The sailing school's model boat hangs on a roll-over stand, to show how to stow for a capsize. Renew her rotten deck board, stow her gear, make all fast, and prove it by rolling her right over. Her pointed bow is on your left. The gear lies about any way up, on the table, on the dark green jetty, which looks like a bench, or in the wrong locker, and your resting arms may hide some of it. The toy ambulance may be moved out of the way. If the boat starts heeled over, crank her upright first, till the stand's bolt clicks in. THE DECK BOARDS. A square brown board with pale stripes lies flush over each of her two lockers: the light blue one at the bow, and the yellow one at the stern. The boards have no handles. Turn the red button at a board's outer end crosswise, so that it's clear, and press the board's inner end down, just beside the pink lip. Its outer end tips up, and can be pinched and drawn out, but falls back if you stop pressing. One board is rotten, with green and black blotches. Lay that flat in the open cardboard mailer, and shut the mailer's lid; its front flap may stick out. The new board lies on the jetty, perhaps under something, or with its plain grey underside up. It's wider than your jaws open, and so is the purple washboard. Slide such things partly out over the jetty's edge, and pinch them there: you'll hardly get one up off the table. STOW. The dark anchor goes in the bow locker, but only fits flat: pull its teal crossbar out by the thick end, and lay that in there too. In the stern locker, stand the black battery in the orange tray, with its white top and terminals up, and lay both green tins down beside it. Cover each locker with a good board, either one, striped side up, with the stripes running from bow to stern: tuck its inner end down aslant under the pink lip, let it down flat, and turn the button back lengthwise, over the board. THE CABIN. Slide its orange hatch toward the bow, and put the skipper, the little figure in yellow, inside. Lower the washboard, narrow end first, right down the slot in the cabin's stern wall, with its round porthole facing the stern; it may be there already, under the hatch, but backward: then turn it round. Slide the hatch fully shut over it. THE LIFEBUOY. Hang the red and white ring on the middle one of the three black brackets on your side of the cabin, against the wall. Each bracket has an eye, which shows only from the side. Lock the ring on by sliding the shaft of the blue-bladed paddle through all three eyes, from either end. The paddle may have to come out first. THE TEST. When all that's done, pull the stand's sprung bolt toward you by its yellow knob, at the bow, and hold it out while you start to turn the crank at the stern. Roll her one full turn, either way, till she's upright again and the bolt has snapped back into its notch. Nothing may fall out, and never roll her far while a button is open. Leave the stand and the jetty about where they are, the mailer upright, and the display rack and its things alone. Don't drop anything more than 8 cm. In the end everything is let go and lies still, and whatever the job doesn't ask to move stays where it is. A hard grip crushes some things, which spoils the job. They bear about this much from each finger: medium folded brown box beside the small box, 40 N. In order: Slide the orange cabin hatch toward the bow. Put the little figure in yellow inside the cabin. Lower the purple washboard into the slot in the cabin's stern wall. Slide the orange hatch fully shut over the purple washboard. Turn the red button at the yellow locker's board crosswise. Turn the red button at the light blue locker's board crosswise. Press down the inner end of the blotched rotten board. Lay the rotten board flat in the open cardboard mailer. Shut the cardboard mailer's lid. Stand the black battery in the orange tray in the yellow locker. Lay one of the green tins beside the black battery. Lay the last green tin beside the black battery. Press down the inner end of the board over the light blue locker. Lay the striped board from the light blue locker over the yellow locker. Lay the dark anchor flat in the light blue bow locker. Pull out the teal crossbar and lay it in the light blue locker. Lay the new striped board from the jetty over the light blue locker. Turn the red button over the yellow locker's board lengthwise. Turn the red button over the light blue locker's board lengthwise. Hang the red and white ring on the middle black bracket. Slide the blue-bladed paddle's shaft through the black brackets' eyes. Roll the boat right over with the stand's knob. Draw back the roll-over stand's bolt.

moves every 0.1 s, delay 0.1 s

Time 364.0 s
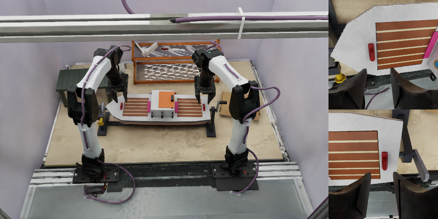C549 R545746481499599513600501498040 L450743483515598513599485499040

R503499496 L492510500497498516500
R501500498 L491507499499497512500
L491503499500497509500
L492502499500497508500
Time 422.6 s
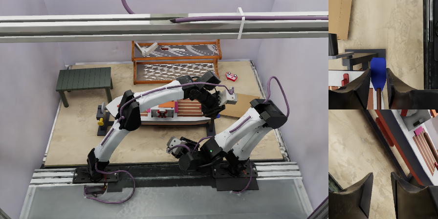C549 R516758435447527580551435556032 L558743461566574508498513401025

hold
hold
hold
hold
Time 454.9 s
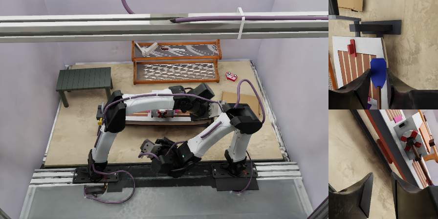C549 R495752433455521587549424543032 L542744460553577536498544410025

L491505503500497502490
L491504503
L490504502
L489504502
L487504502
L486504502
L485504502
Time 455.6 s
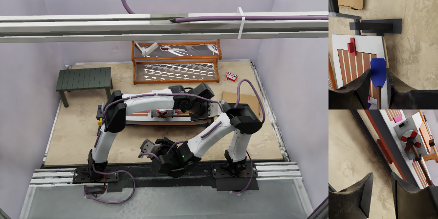C549 R495752433455521587549424543032 L541744460552577537499544410025

L484502501
L486501501
L487499500
L489499500
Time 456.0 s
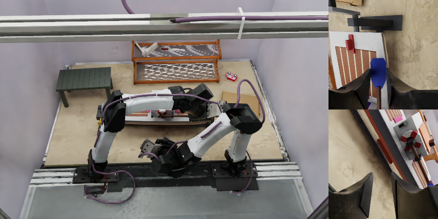C549 R495752433455521587549424543032 L540746460550578537499544410025

L490498500
L490499500
L490498499
L490499499
L494499499
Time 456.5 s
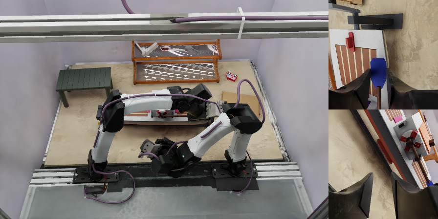C549 R495752433455521587549424543032 L538745461550578538499544410025

L498499499
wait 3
L497500500
L495499500
L492500500
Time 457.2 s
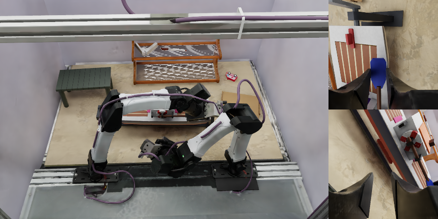C549 R495752433455521587549424543032 L537745461550578538499544410025

L491500499
L491501499
L491500499
L492501499
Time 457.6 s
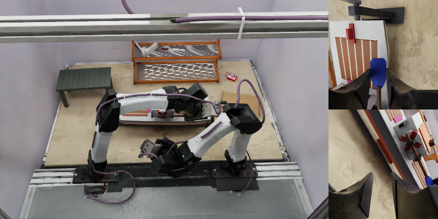C549 R495752433455521587549424543032 L534745461550578539500544410025

L492501498
L492501498
L490501498
L488502499
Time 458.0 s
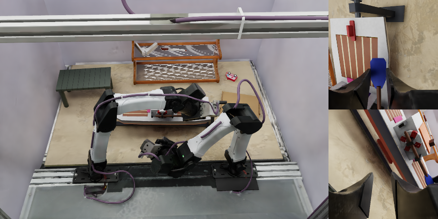C549 R495752433455521587549424543032 L533744461551577539500545411025

L486503499
L483503499498500503490
L481503499498500504490
L500500500500500500490
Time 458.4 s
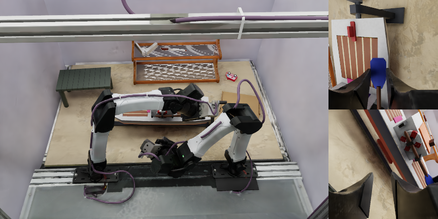C549 R495752433455521587549424543032 L533744460554575538500545411025

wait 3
L498501501499499502490
L497502501499499503490
L496503501499499504490
L495504500498499504490
L493504500498499504490
L491504500498499504490
L489504500498499504490
L487504500498499504490
L485504500498499504490
L483504500498499504490
L481505500498499505490
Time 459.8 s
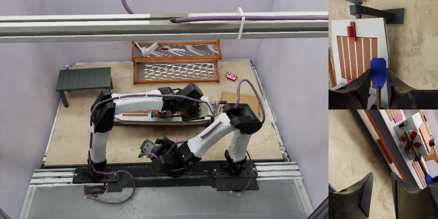C549 R495752433455521587549424543032 L533744460555575538500545411025

L483504499499500503490
L485504498499500503490
L483504499499500503490
L482504499499500503490
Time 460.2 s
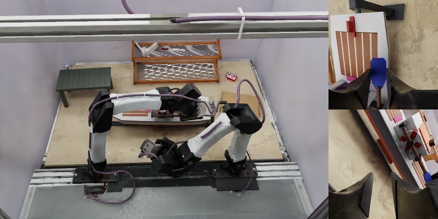C549 R495752433455521587549424543032 L530744461553576538501545410025

L482504499499500503490
L482504499499500503490
L483504499499500503490
L481504499498500503490
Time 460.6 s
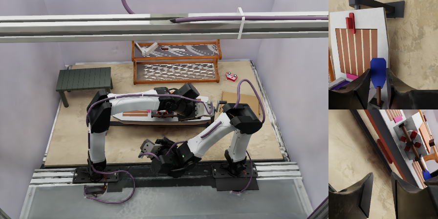C549 R495752433455521587549424543032 L529744461554575538500545411025

L479504499498499504490
L479504499498499504490
L480504500499499505490
L480504500499499505490
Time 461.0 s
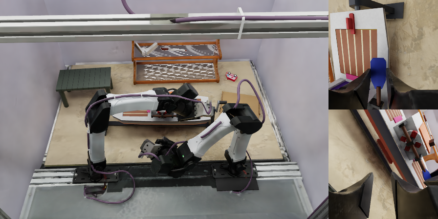C549 R495752433455521587549424543032 L528744460555574537500545411025

L480504500499498506490
L480504500499498506490
L480504500499498506490
L480504500499498506490
L480504500499498506490
L479505500499498506490
L478506501499498506490
L476507501499498506490
L475508501498498506490
L476507501498498506490
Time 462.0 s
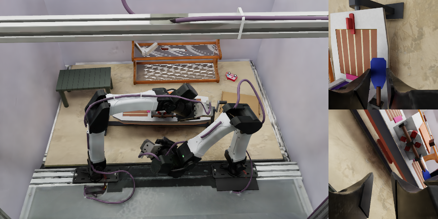C549 R495752433455521587549424543032 L528744460556574537500545411025

L476507501498498506490
L482506501499499505490
L488507500499499504490
L489507500499499504490
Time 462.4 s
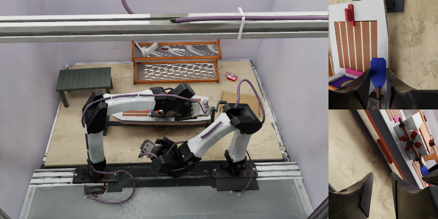C549 R495752433455521587549424543032 L524745461554576537500544410025

L491506500499500503490
L493506500499500503490
L494505500
L497504500
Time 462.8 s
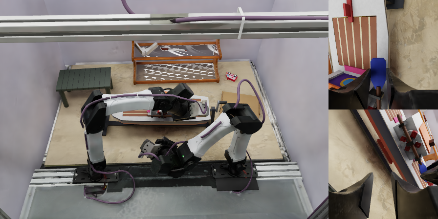C549 R495752433455521587549424543032 L523745461553576537500544410025

L498504500
L499504500
L499504500
L499503500
L499504500
L499503500
L499503500
L499503500
L499503500
L499503500
L499503500
L499503500
L499503500
L499501500
L499500500
L499500500500500501516
L499500500500500501516
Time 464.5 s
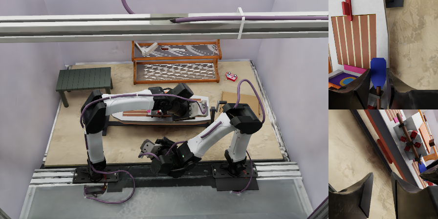C549 R495752433455521587549424543032 L522745461552577537500544410025

L499500500500500501515
L507496500
L515492499502502495500
L516491500503502494500
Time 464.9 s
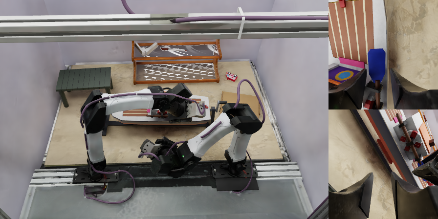C549 R495752433455521587549424543032 L518747461546581536499542409040

L515491501503501494500
L515491501502501494500
L513493500502501495500
L510495499501501497500
